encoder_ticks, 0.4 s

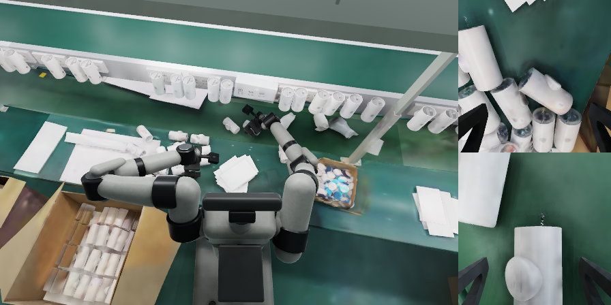R joints -35 15 -34 -67 3 42 -39, 597 -87 24, 32 40 -86, 79 -62 1, 87. L joints -54 73 -74 -141 -6 58 -57, 304 178 134, 0 -1 -100, -100 0 0, 89. Camera -184 31 1177, 48 0 -88, 0 -100 0
1646,2221,1662,1290,2084,2521,1600,87,1429,2878,1200,441,1985,2708,1396,89

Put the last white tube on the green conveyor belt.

1692,2373,1697,1013,2270,2720,1721,88,1429,2878,1200,441,1985,2708,1396,89
